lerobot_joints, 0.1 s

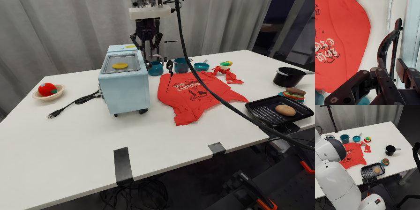R joints 13 38 1 -72 -2 111 28, 716 183 223, 0 -1 -100, 21 98 -1, 26. Camera 159 382 404, 72 -30 -62, -41 -91 -3
{"j1.pos": 13.5, "j2.pos": 38.3, "j3.pos": 1.5, "j4.pos": -72.0, "j5.pos": -1.7, "j6.pos": 111.1, "j7.pos": 27.9, "grip.pos": 29}

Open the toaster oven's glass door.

{"j1.pos": 12.7, "j2.pos": 37.6, "j3.pos": 1.7, "j4.pos": -73.7, "j5.pos": -1.4, "j6.pos": 112.2, "j7.pos": 26.3, "grip.pos": 29}
